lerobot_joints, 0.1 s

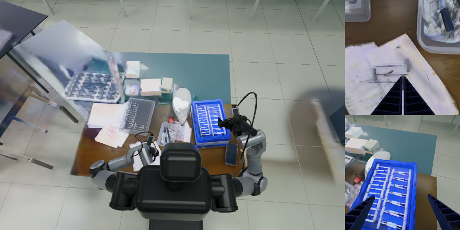R joints -19 -46 -29 -131 -59 91 -82, 442 -318 318, 79 22 -57, 26 -96 0, 103. L joints -24 49 -47 -133 24 90 30, 292 165 35, 37 -4 -93, -14 -99 -1, 5. Camera -108 -11 1381, 46 2 -89, 2 -100 -1
{"right_j1.pos": -18.9, "right_j2.pos": -45.8, "right_j3.pos": -28.8, "right_j4.pos": -131.4, "right_j5.pos": -59.4, "right_j6.pos": 91.5, "right_j7.pos": -82.3, "right_grip.pos": 100, "left_j1.pos": -23.5, "left_j2.pos": 49.3, "left_j3.pos": -46.6, "left_j4.pos": -132.9, "left_j5.pos": 24.2, "left_j6.pos": 89.5, "left_j7.pos": 29.8, "left_grip.pos": 5}

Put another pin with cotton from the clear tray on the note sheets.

{"right_j1.pos": -18.9, "right_j2.pos": -45.8, "right_j3.pos": -28.8, "right_j4.pos": -131.4, "right_j5.pos": -59.4, "right_j6.pos": 91.5, "right_j7.pos": -82.3, "right_grip.pos": 100, "left_j1.pos": -21.5, "left_j2.pos": 48.3, "left_j3.pos": -49.2, "left_j4.pos": -131.3, "left_j5.pos": 20.9, "left_j6.pos": 86.6, "left_j7.pos": 29.7, "left_grip.pos": 0}
